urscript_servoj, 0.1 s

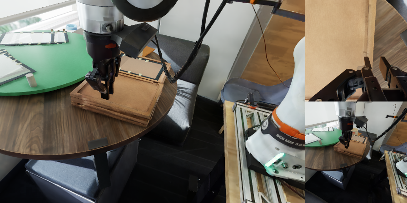R joints 20 5 -2 -126 0 131 13, 513 172 95, -1 0 -100, -9 100 0, 22. Camera 295 485 391, 21 -74 -65, -93 -36 12
servoj([0.3513, 0.0850, -0.0313, -2.1989, -0.0019, 2.2919, 0.2216])
rq_move(192)

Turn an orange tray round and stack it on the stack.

servoj([0.3532, 0.0750, -0.0332, -2.2198, -0.0108, 2.3152, 0.2264])
rq_move(191)
